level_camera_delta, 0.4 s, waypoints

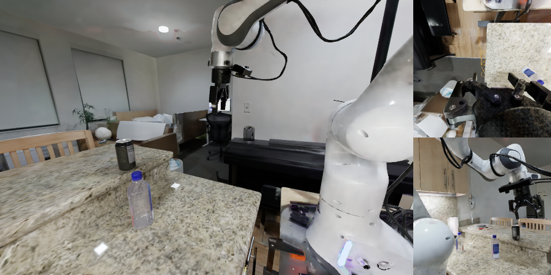R 51 46 635, -5 99 15, -44 11 -89, 88. Camera 271, 0 24 97, 100 2 0

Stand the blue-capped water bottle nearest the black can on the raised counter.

R368531365498482516500
